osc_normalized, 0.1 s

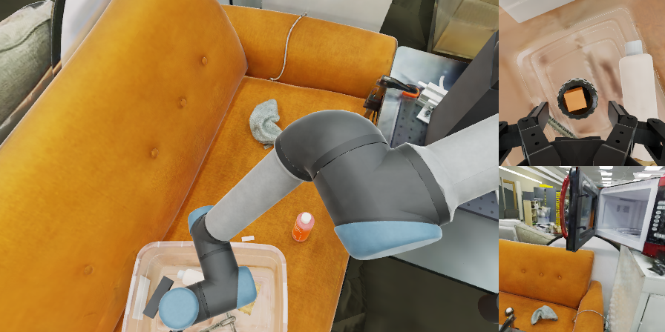R 494 559 69, 10 -2 -100, -11 -99 1, 70. Camera 317 577 1102, 15 -41 -90, -94 -34 0

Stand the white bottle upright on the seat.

[-0.008, -0.035, 0.006, -0.022, 0.041, 0.016, -0.65]
